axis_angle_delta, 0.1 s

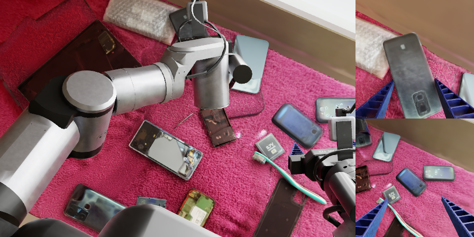R 427 -191 124, 54 31 -78, 50 -86 0, 103. L 552 142 19, 49 30 -82, 52 -85 0, 76. Camera 136 -9 1121, 21 10 -97, 44 -90 0

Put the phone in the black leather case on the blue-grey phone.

right position: 0.0 0.0 0.0; gripper: 10.3
left position: 0.1 -0.1 2.4; rotation: -0.47 -0.78 -0.40 0.3; gripper: 6.0
